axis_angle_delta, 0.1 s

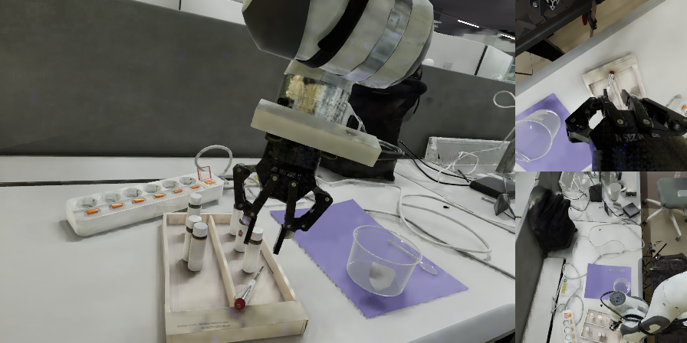R 393 110 106, -12 21 -97, 57 81 11, 38. Camera 78 330 350, 80 -48 -36, -45 -88 18

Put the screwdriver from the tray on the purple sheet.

position: 0.1 -0.1 -2.5; rotation: -0.52 0.35 -0.78 7.1; gripper: 3.8
